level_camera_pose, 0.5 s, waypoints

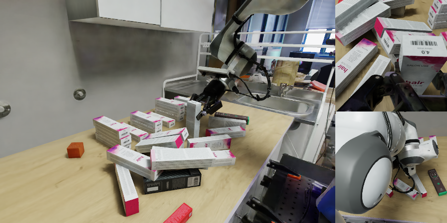R 105 253 636, -63 56 -53, -64 0 77, 46. Camera 365, 1 35 94, 100 -2 0
R526563409437556447436500577046

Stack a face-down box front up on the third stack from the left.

R519550413447570452421481559006
